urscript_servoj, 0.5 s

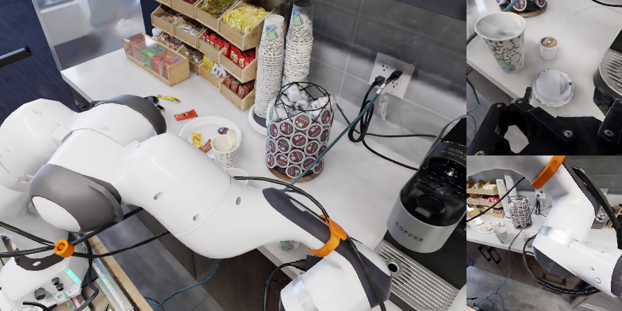R joints -67 44 5 -91 54 110 45, 462 -486 86, 64 49 -59, 62 -78 3, 88. Camera 13 -649 863, 48 55 -69, 75 -66 0
servoj([-1.1703, 0.7638, 0.0926, -1.5875, 0.9470, 1.9272, 0.7925])
rq_move(0)

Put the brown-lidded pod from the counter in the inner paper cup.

servoj([-0.9776, 0.5232, 0.0484, -1.6962, 0.4989, 2.1354, 0.2990])
